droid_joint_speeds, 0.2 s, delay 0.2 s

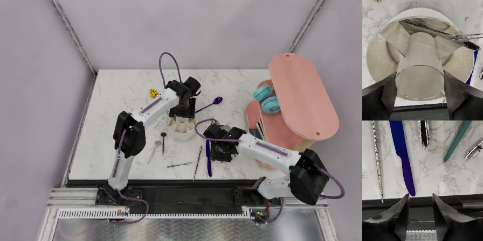R joints 47 79 50 -53 10 52, 156 -136 76, 23 1 -97, -9 -100 -3, 35. L joints -40 124 114 -67 -9 -33, 346 24 122, 26 -4 -97, -9 -100 1, 63. Camera -144 24 956, 50 1 -87, 0 -100 -1

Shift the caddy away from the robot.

[0.00, 0.00, 0.00, 0.00, 0.00, 0.00, 0.60, -0.01, 0.00, 0.00, 0.00, 0.00, 0.01, 0.74]
